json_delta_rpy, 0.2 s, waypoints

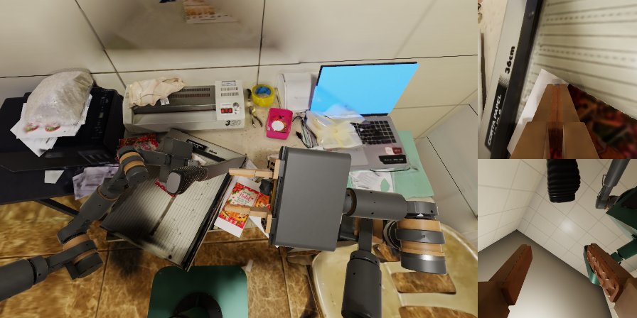R 253 -202 498, 8 99 13, -81 14 -57, 43. L 530 -56 57, 30 -52 -80, -89 14 -43, 0. Camera 137 -203 793, 49 -1 -87, -2 -100 0

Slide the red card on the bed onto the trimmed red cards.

{"right": {"position": {"x": -0.5, "y": -0.4, "z": -0.7}, "rotation": {"roll": 0.0, "pitch": 0.1, "yaw": 0.0}, "grip": 0.61}, "left": {"position": {"x": 14.6, "y": 31.7, "z": 0.0}, "rotation": {"roll": 0.5, "pitch": 0.4, "yaw": 0.7}}}
